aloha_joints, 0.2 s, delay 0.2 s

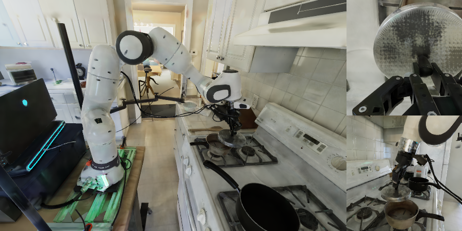R joints 34 17 -23 -111 6 144 1, 667 138 172, 28 2 -96, -17 99 -2, 22. Camera 306 -519 614, 2 88 -47, 100 -1 3
[0.585, 0.305, -0.394, -1.946, 0.112, 2.516, 0.023, 0.25]

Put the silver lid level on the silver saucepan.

[0.657, 0.209, -0.390, -2.114, 0.070, 2.607, 0.089, 0.00]
